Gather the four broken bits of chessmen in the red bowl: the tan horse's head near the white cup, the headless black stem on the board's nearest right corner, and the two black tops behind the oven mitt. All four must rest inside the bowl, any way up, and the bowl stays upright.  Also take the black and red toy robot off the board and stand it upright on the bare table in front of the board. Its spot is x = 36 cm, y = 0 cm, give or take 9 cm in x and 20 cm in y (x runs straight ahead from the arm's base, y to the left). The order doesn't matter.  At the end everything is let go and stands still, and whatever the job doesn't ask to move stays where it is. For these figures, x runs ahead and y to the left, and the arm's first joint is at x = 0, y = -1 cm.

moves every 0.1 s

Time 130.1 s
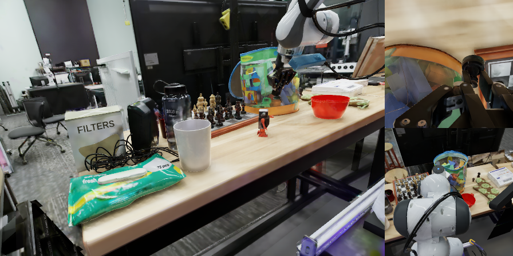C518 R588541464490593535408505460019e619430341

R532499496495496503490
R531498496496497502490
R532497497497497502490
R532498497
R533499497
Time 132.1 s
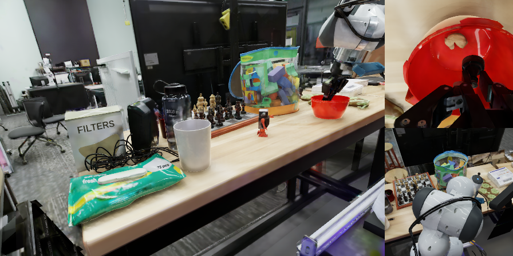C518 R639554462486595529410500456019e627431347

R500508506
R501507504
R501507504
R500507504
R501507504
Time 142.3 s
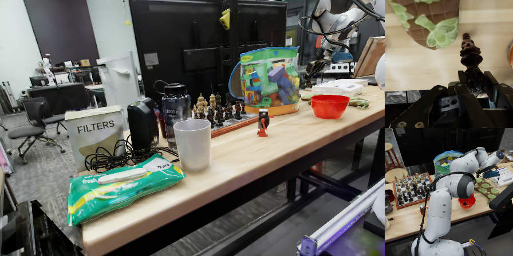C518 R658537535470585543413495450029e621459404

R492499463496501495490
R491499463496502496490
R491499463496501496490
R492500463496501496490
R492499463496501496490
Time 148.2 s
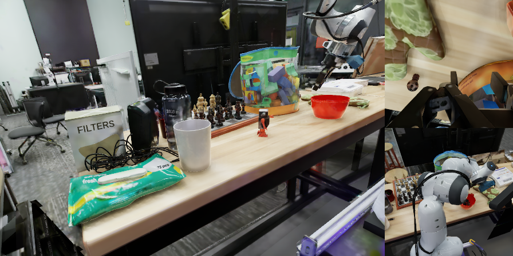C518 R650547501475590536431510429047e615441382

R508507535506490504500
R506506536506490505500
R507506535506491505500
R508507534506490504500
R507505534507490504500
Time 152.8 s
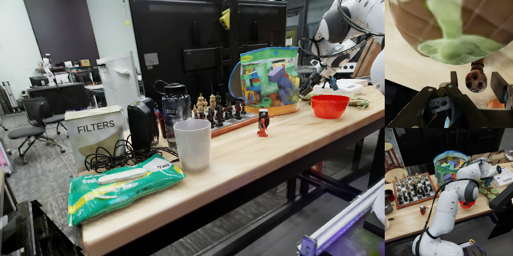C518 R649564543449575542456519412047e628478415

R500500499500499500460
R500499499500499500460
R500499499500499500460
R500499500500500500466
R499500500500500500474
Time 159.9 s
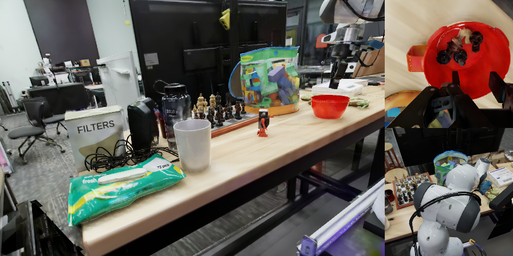C518 R644540461484599500460493408044e625431353

done
